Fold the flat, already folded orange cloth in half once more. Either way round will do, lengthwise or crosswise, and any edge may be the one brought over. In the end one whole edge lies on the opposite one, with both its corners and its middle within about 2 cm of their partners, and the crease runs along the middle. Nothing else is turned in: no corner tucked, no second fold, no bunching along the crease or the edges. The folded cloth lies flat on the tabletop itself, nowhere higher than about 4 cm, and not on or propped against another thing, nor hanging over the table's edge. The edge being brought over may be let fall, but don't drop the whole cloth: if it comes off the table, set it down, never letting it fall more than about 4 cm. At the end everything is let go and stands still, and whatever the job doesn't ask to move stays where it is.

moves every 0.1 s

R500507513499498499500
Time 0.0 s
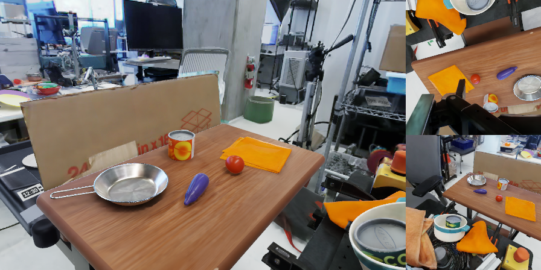C521 R542485320495597526417510446088e650404249

R501515525498497499500
R502528548497494498488
R503539566496491497488
R503547577495489496482
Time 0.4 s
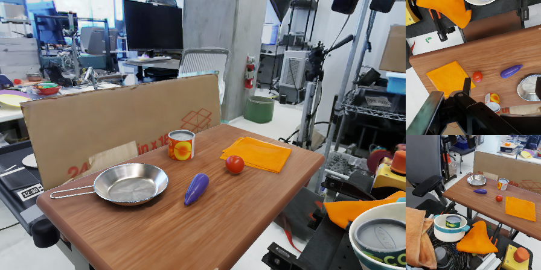C521 R543491332494597524420510441076e643400253

R502551580495489495491
R501552581494488495484
R498550581494488495492
R496548582494488495485
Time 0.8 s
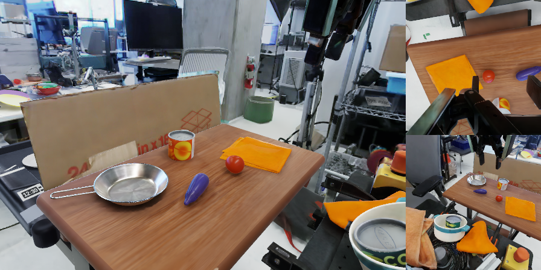C521 R545505354495598518426509433059e626391270

R495548584495488495492
R495549585495488495486
R496551586495488495492
R497551587495488495486
